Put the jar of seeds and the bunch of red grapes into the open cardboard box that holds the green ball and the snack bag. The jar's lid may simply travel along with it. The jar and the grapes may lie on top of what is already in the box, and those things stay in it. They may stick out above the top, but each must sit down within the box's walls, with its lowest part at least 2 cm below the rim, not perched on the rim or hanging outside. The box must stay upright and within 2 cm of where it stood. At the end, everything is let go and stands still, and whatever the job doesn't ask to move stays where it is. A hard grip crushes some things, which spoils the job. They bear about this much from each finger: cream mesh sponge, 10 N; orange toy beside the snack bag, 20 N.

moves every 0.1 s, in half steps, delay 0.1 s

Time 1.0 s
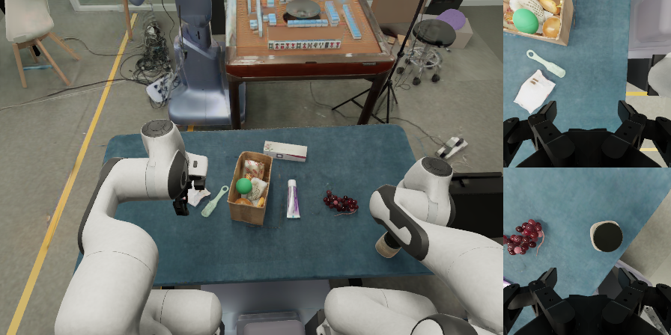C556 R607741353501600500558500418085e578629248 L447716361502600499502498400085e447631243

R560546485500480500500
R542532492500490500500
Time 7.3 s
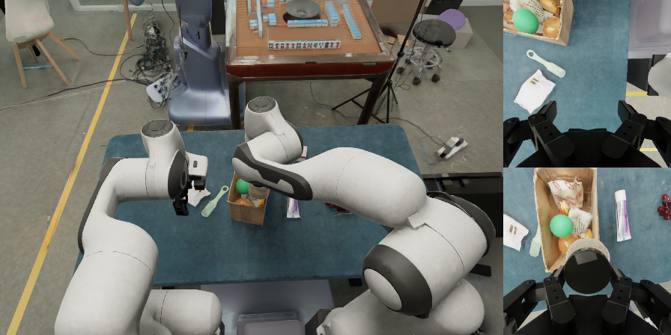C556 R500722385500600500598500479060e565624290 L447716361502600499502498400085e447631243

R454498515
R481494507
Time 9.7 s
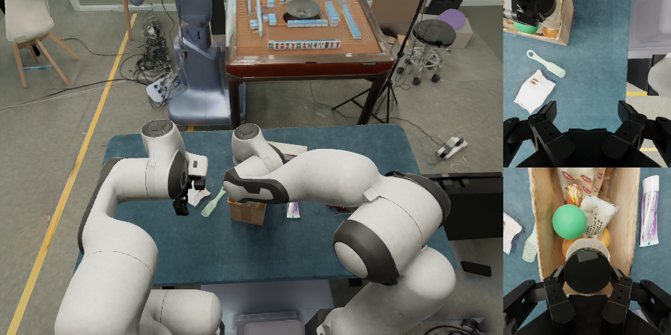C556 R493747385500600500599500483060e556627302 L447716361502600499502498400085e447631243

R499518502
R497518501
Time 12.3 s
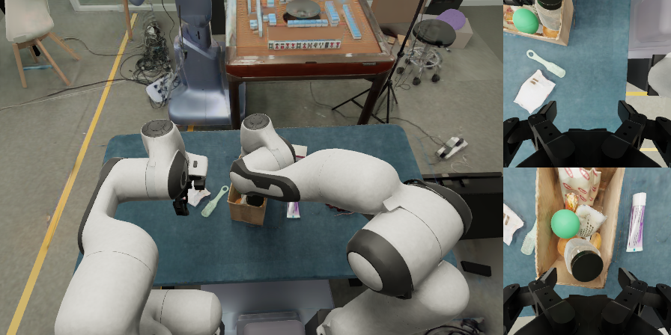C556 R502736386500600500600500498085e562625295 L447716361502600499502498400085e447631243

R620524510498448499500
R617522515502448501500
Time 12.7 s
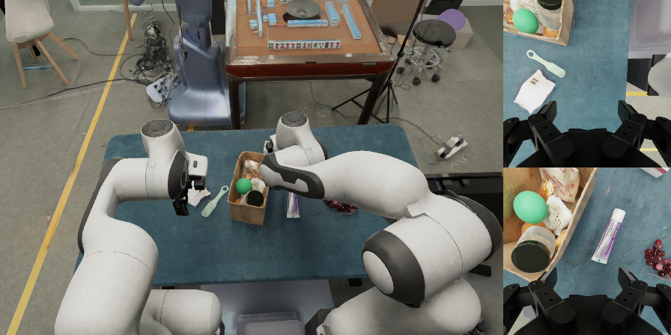C556 R527740389500600500593500536085e568623291 L447716361502600499502498400085e447631243

R611546513500450500500
R610550515500450500500
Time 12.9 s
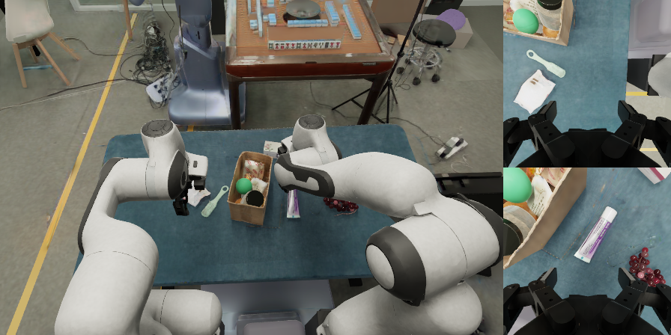C556 R539744390500600500585500553085e570623291 L447716361502600499502498400085e447631243

R607558516500450500500
R604560516500450500500
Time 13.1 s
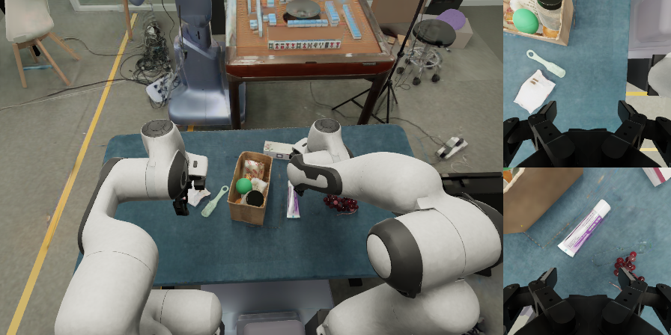C556 R550749392500600500574500568085e571624294 L447716361502600499502498400085e447631243

R600556516500452500500
R597556514500452500500
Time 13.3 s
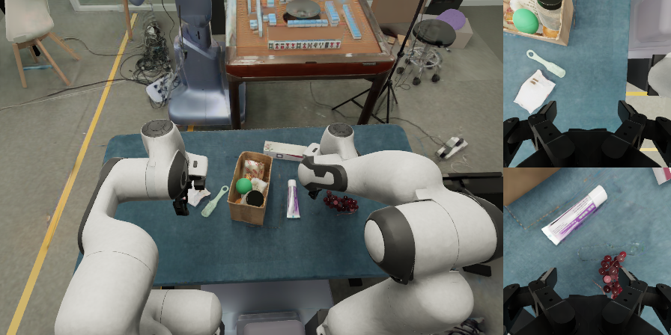C556 R561756393500600500560500580085e571625298 L447716361502600499502498400085e447631243

R580548512500464500500
R567540511500476500500
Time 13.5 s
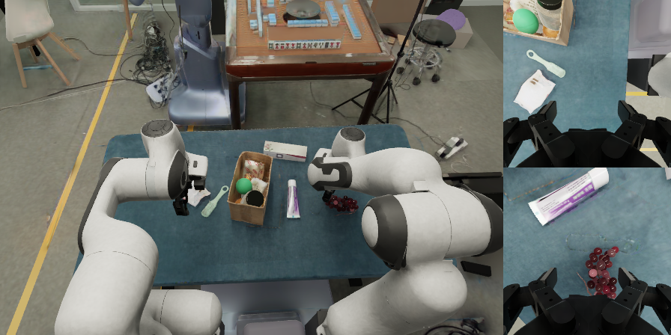C556 R571761394501600500546500589085e571626302 L447716361502600499502498400085e447631243

R547528509499488502500
R536520507
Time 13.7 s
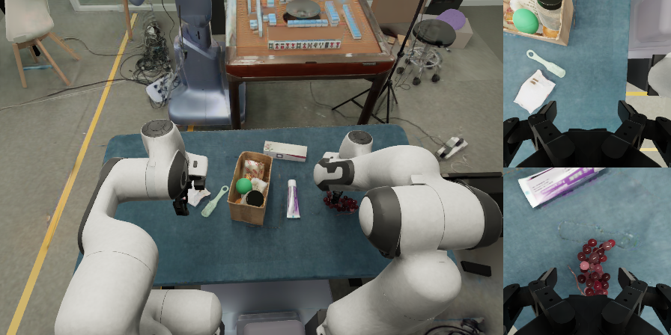C556 R578765395501600500539500592085e572627306 L447716361502600499502498400085e447631243

R516510505
R503504502
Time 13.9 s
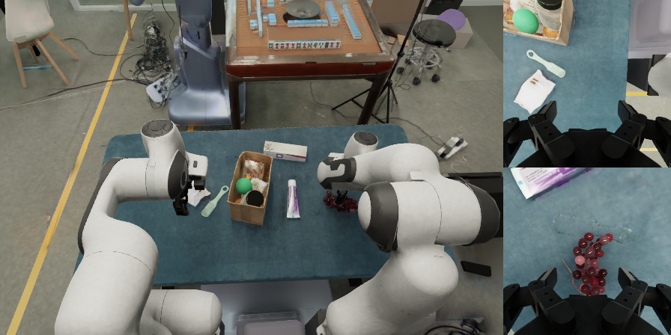C556 R581767395500600499539500592085e572628308 L447716361502600499502498400085e447631243

hold
hold
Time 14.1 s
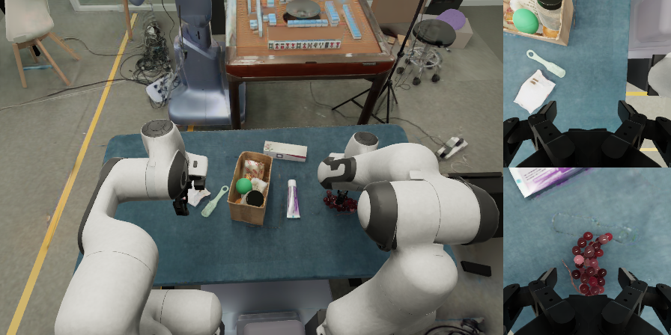C556 R581767396500600499539500592085e572628308 L447716361502600499502498400085e447631243

hold
R495530504
R490554508502498501500
R492550509
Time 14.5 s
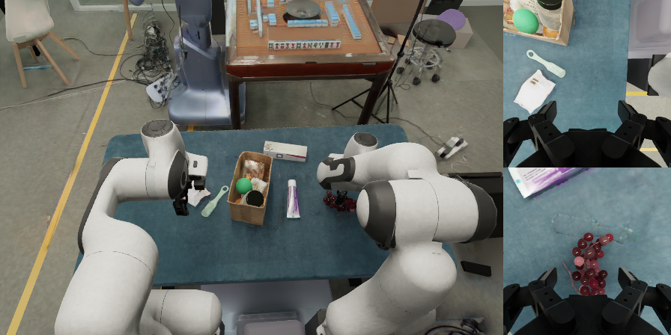C556 R580770396500600499539500592085e571629311 L447716361502600499502498400085e447631243

R497538505
R501526503
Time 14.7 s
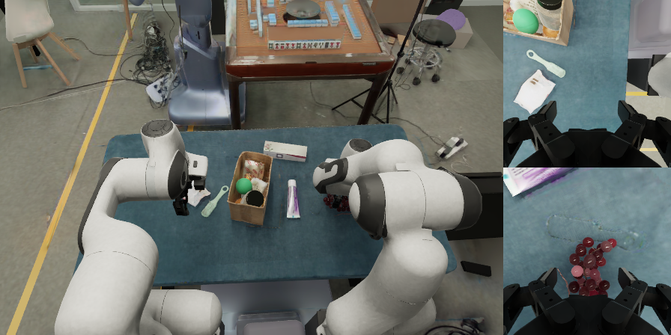C556 R580775396500600500538500592085e570631316 L447716361502600499502498400085e447631243

R502536501
R498536503
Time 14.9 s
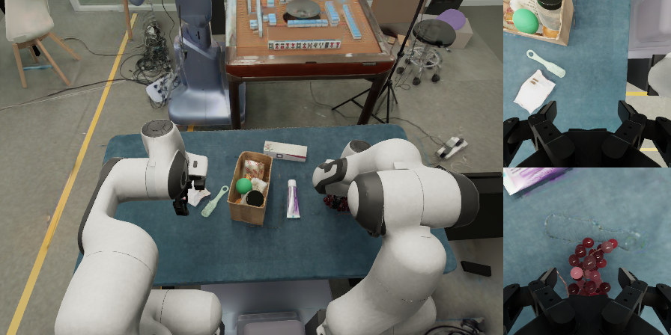C556 R580778396500600500538500592085e570632318 L447716361502600499502498400085e447631243

R498518503
R501514503
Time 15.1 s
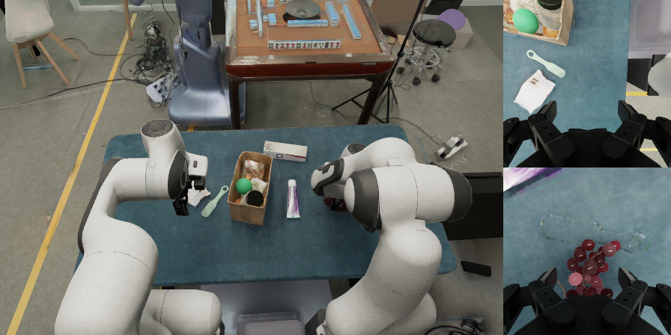C556 R579782396500600500538500592085e569633320 L447716361502600499502498400085e447631243

R502514501
R501518503
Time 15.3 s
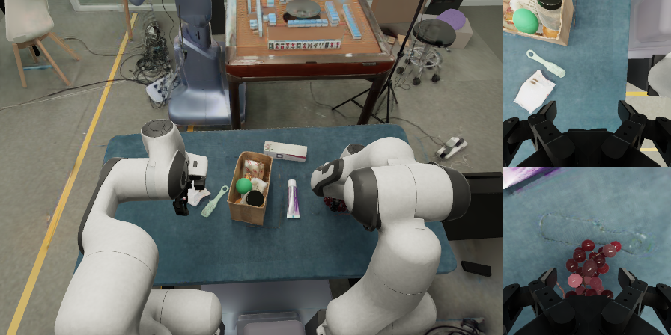C556 R580783396500600500538500592085e569634321 L447716361502600499502498400085e447631243

R499516502
R501514503
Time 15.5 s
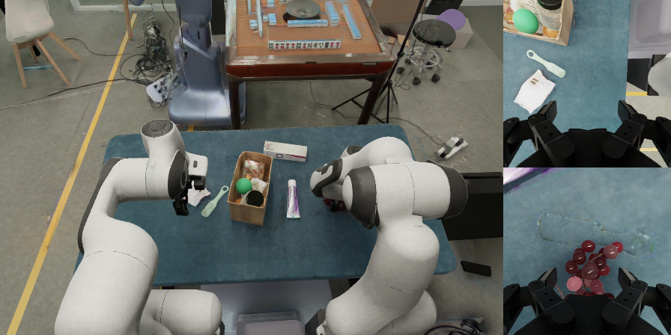C556 R580784396500600500538500592085e569635323 L447716361502600499502498400085e447631243

R501514503
R499510502
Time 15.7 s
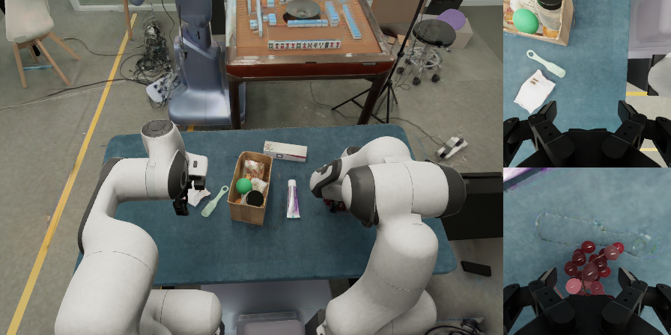C556 R580786396500600500538500592085e569635324 L447716361502600499502498400085e447631243

R499504502
hold
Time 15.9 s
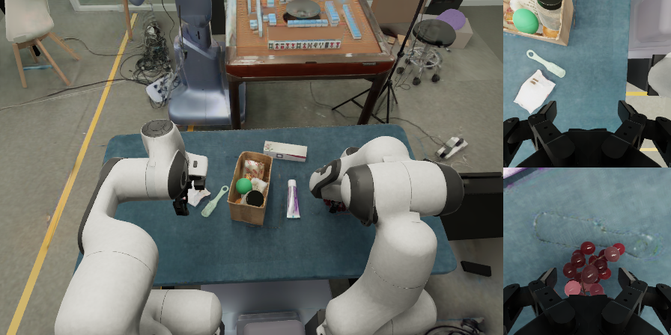C556 R580787396500600500538500592085e569636324 L447716361502600499502498400085e447631243

hold
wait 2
R500500500500500500460
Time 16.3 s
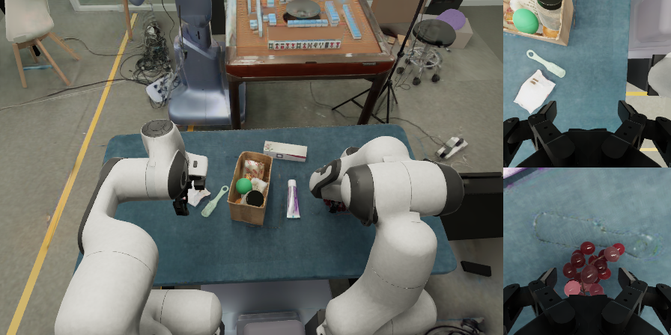C556 R580786397500600500538500592085e569636324 L447716361502600499502498400085e447631243

R500500500500500500460
R500500500500500500460
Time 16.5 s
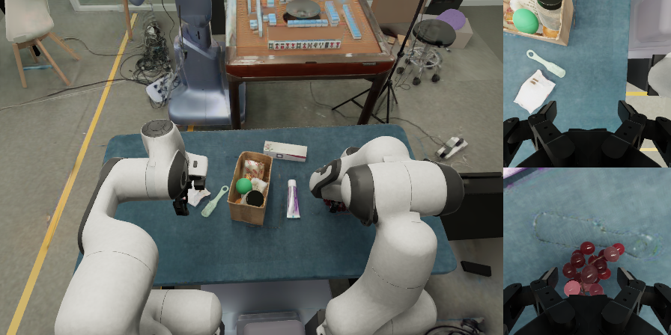C556 R580786397500600500538500592078e569636324 L447716361502600499502498400085e447631243

R500500500500500500460
R500500500500500500460
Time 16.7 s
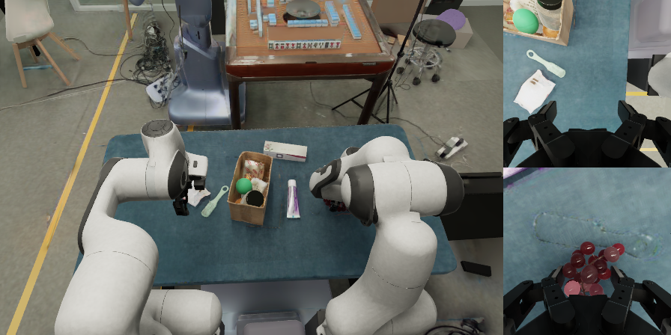C556 R580786397500600500538500592060e569636324 L447716361502600499502498400085e447631243

R500502500500500500460
R500502500500500500460
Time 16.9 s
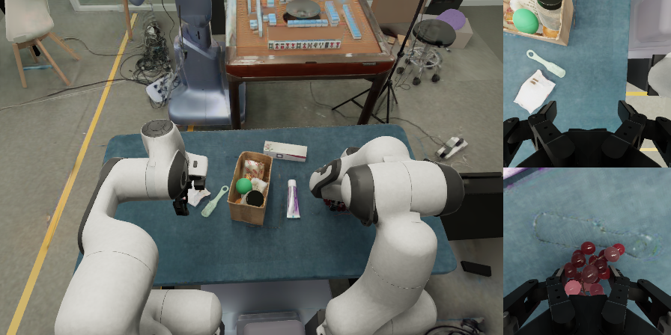C556 R580786397500600500538500592056e569636324 L447716361502600499502498400085e447631243

R500502500500500500460
hold
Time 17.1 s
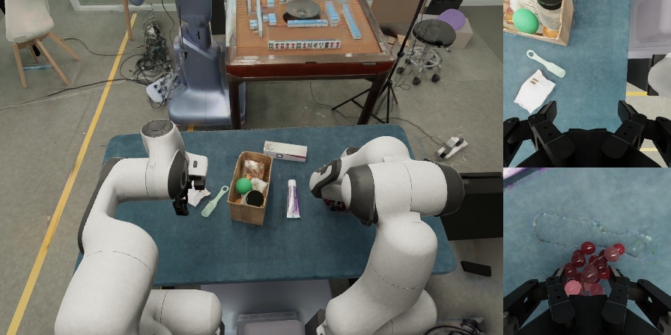C556 R580786397500600500538500592056e569636324 L447716361502600499502498400085e447631243

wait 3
R500468500
R500436500
R494390498500506500490
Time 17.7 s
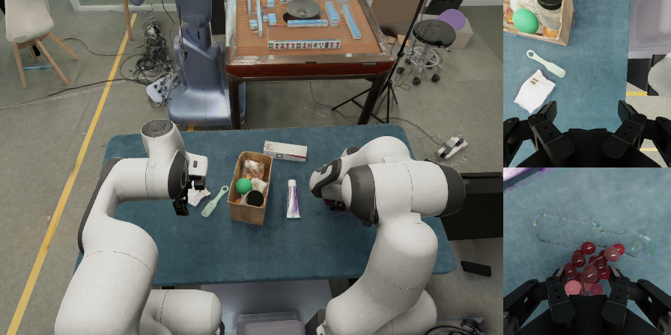C556 R580784397500600501538500592056e569634322 L447716361502600499502498400085e447631243

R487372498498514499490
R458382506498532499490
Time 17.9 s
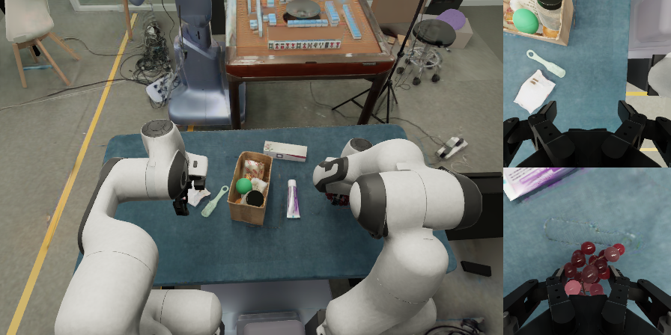C556 R579772397499600501541499591056e571630313 L447716361502600499502498400085e447631243

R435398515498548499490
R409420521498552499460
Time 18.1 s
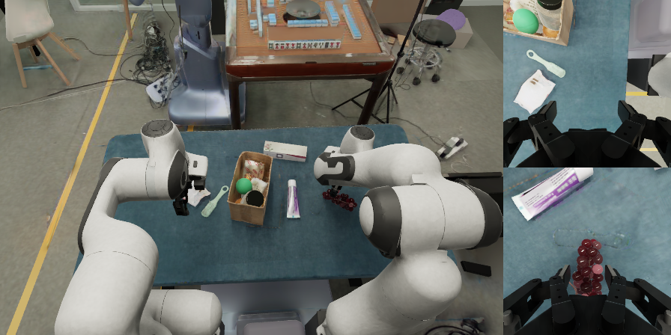C556 R574759399499600501554500584045e572626304 L447716361502600499502498400085e447631243

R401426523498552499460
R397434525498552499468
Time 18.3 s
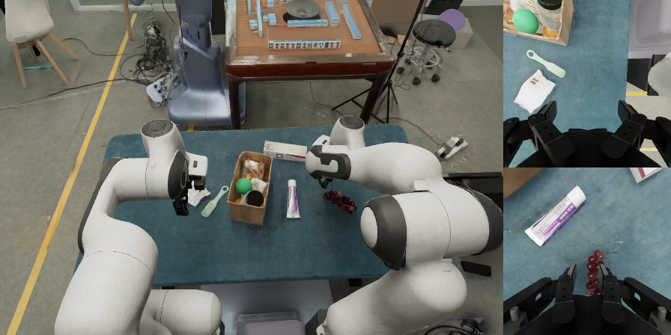C556 R563751401499600501570500572028e571625301 L447716361502600499502498400085e447631243

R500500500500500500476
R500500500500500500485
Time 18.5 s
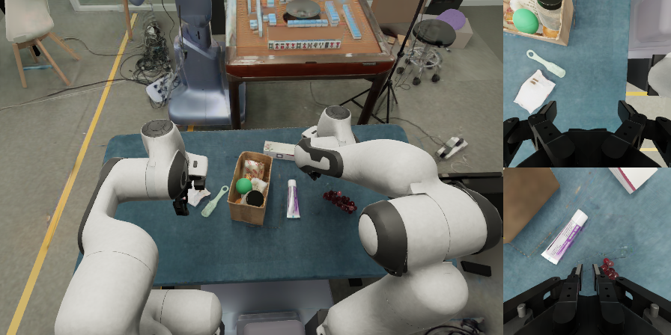C556 R554746403499600501577500563011e570625300 L447716361502600499502498400085e447631243

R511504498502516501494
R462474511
